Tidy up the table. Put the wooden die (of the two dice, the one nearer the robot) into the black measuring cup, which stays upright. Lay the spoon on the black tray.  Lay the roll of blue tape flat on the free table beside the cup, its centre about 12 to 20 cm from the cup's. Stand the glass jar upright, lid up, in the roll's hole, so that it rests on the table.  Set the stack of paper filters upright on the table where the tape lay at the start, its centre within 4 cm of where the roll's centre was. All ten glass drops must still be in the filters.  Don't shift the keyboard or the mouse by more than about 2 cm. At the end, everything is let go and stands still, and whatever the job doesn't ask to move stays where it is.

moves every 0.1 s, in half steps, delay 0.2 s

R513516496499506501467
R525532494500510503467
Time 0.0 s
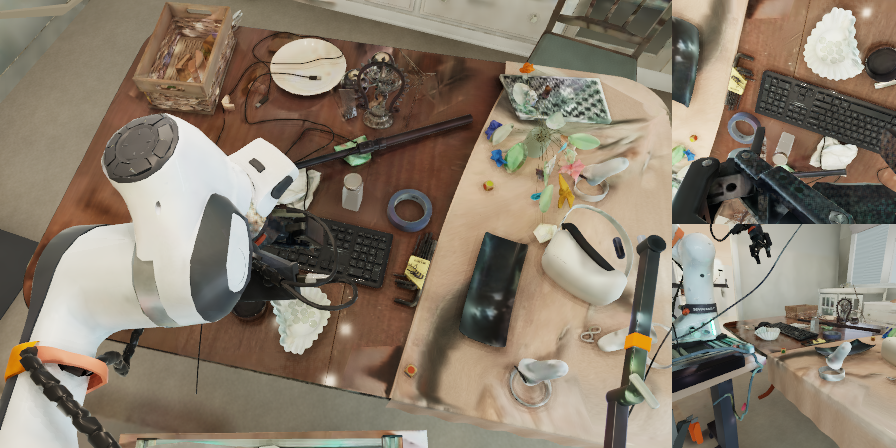C563 R476661322522596515403522503088e457596192

R552566487499522507470
R578592481497534508480
R600620473497544511489
R612638467497550511500
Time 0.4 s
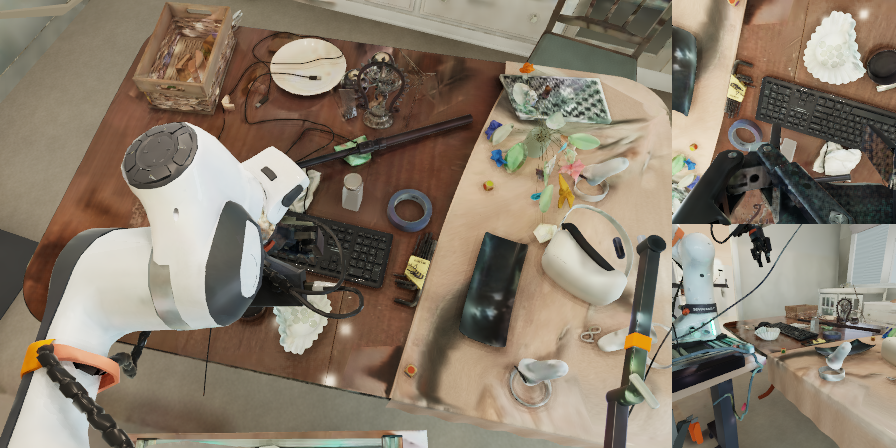C563 R480668320520597512402519509057e456595193

R616648460497552511500
R616652454497554511500
R613652452497554511500
R612652447496554513500
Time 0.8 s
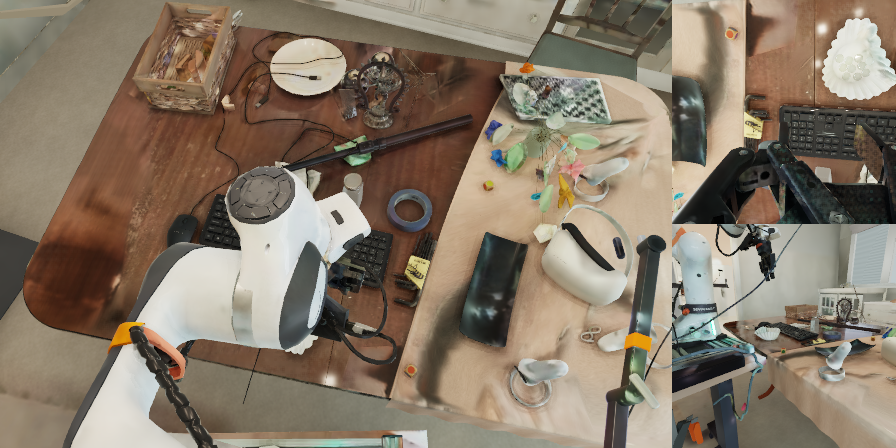C563 R496689315515599506406512533056e452590201

R609652444496554513500
R609654442496554513500
R606654439496552513500
R603654436494552514500
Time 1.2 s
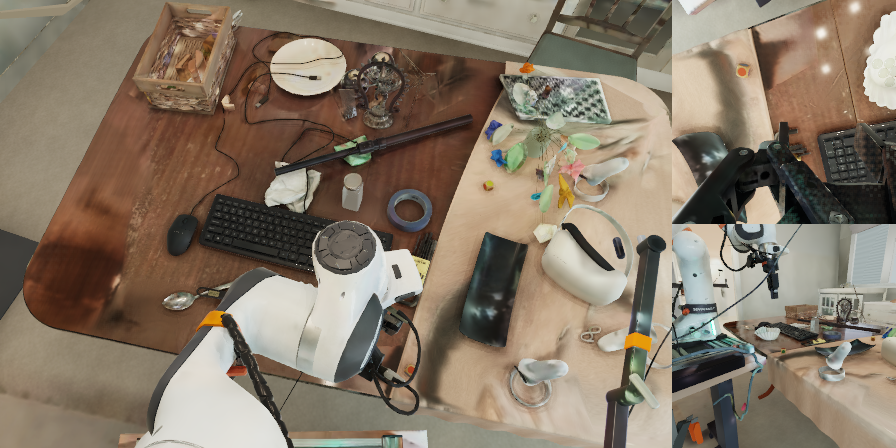C563 R511710307509600504418505556056e456583218

R592640439493546513500
R585626446494542511500
R569598462494532509500
R559576472496522504500
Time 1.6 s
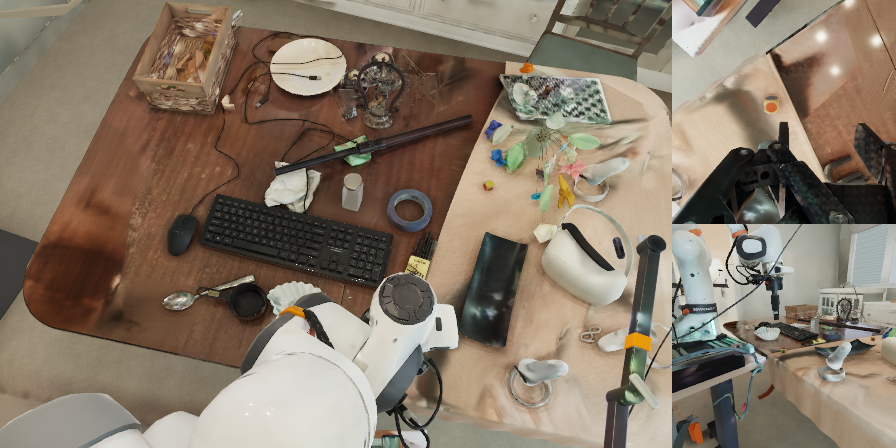C563 R523730297502600502434500575056e468578240

R540546489496510501500
R524524499
R514508506
R510500507
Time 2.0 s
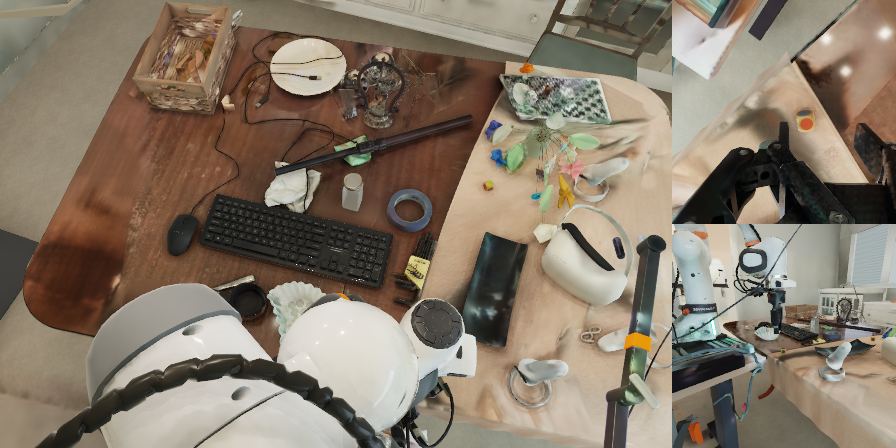C563 R529740293500600499441500581056e478580254

R507496507
R507496507
R506498506
R503498503
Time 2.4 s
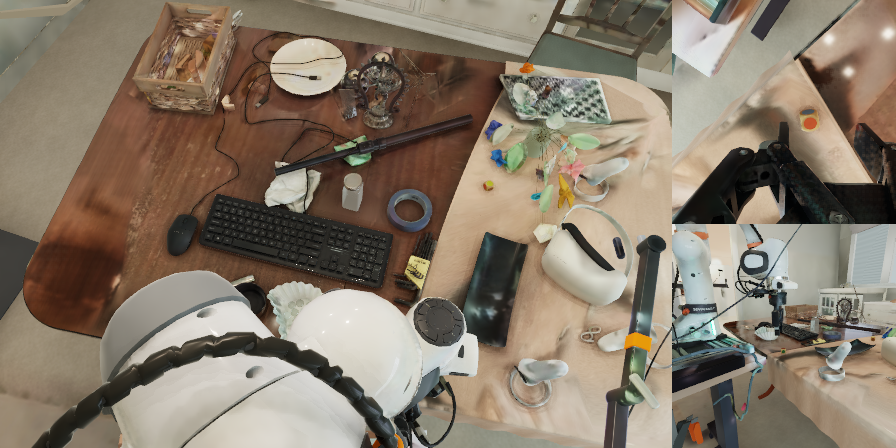C563 R530740293500600500441500581056e479580256

hold
hold
hold
R503512503500494500500
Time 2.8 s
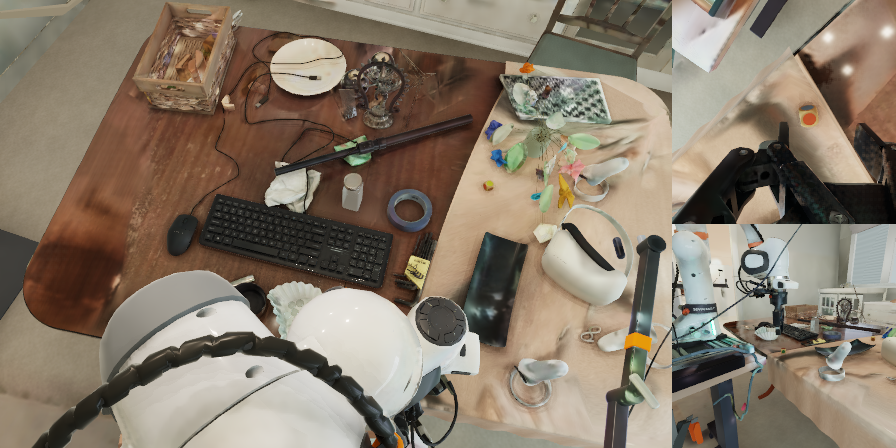C563 R530740294500600500441500581056e479580257

R507524507500490500500
R517550511500480500500
R524572515497472500500
R523588514496472499500
R523598508494474500500
